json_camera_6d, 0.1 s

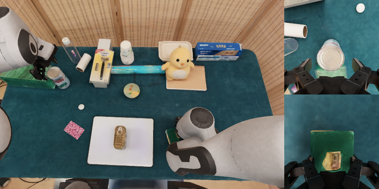R 176 193 823, -1 37 93, 24 90 -36, 59. L -423 -113 803, -1 38 93, -24 90 -37, 85. Camera 856, 1 -37 -93
{"right": {"position": [0.176, 0.193, 0.823], "rotation": [0.972, -0.217, 0.094, 0.237, 0.901, -0.363], "gripper": 0.059}, "left": {"position": [-0.423, -0.113, 0.803], "rotation": [0.970, 0.229, -0.082, -0.243, 0.897, -0.369], "gripper": 0.085}}

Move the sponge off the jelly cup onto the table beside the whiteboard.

{"right": {"position": [0.174, 0.186, 0.831], "rotation": [0.972, -0.215, 0.098, 0.236, 0.904, -0.357], "gripper": 0.019}, "left": {"position": [-0.423, -0.113, 0.803], "rotation": [0.970, 0.229, -0.082, -0.243, 0.897, -0.368], "gripper": 0.085}}
